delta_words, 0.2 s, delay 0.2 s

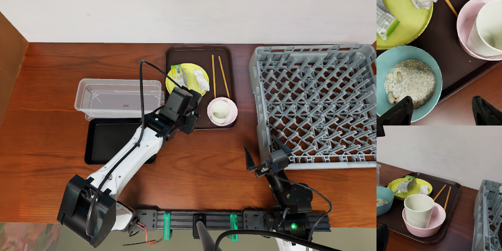R 221 712 191, -34 3 94, 93 -14 34, 91. L -4 757 308, 32 82 49, 86 -3 -50, 50. Camera 903, -1 94 34, 100 1 0

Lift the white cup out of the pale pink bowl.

L right 45 up 7 away 28 tipnear 8 cw 4 close 7
